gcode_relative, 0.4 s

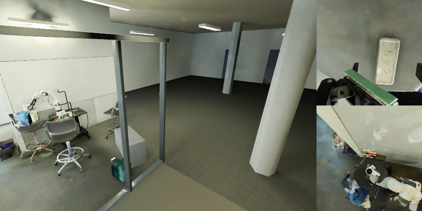R 577 -89 110, 0 2 -100, 97 25 0, 84. Camera 822 4220 1611, -68 -65 -35, -69 72 0

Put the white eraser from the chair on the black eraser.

G91 G1 X1.5 Y-1.5 Z-24.4 A0.0 B0.2 C-1.0 S83.6
